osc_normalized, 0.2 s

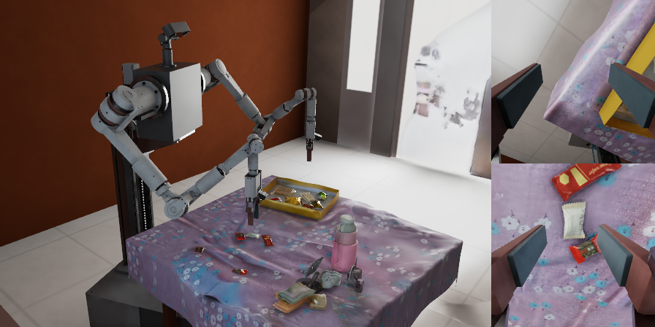R 429 -168 75, 1 0 -100, -1 -100 0, 51. L 509 416 142, 0 1 -100, 23 -97 -1, 67. Camera 949 -1676 884, -32 88 -34, 94 34 0

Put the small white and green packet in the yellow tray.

[0.014, -0.004, -0.117, 0.004, -0.006, -0.013, -0.16, 0.000, 0.000, 0.000, 0.000, 0.000, 0.000, -0.74]
